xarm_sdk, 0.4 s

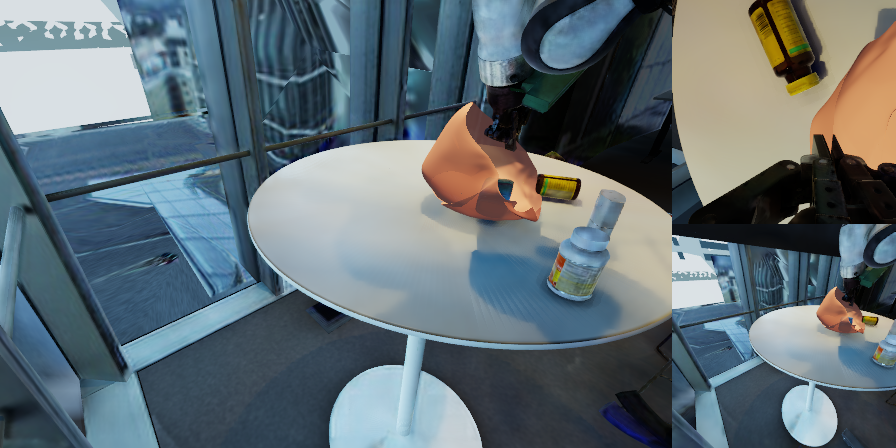R 652 -108 125, 7 -50 -86, -1 86 -50, 4. Camera 275 557 328, 74 -45 -50, -53 -85 -3
arm.set_servo_cartesian([652.1, -108.4, 124.8, -149.7, 3.0, -177.3])
arm.set_gripper_position(40)

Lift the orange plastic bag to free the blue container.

arm.set_servo_cartesian([663.5, -109.2, 116.8, -149.0, -0.4, -177.8])
arm.set_gripper_position(425)
